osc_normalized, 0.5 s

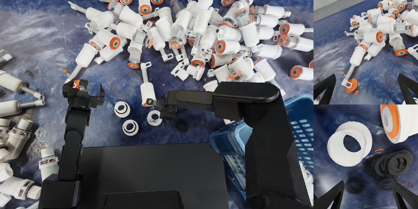R 358 -110 104, -2 5 -100, 98 -21 -3, 75. L 435 224 286, 92 0 -39, -12 -95 -29, 99. Camera 162 -11 955, 26 -6 -96, -4 -100 5

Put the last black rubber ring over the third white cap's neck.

[0.114, -0.296, -0.135, -0.002, 0.028, -0.007, -0.50, 0.000, 0.000, 0.000, 0.000, 0.000, 0.000, -0.99]
